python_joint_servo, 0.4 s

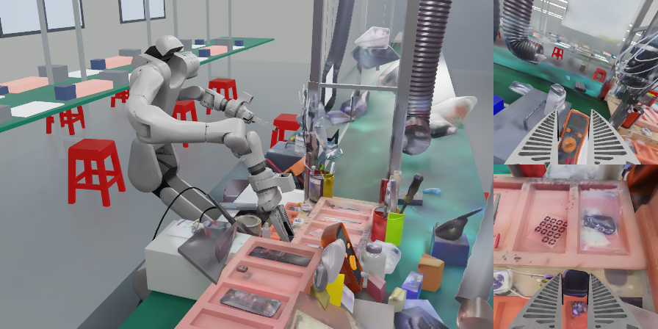R joints -17 -66 -58 -91 111 -55 -39, 615 -365 94, 44 0 -90, -1 -100 0, 45. L joints 142 -2 -29 -168 -46 27 3, 356 315 262, 94 3 -35, 14 -94 30, 55. Camera 964 -1731 859, -32 88 -34, 94 34 0
right.servo_j([-0.288, -1.154, -1.019, -1.583, 1.933, -0.963, -0.688])
right.gripper.move(0.045)
left.servo_j([2.486, -0.030, -0.502, -2.923, -0.799, 0.474, 0.054])
left.gripper.move(0.055)

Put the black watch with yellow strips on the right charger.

right.servo_j([-0.289, -1.158, -1.019, -1.588, 1.935, -0.962, -0.689])
right.gripper.move(0.058)
left.gripper.move(0.056)
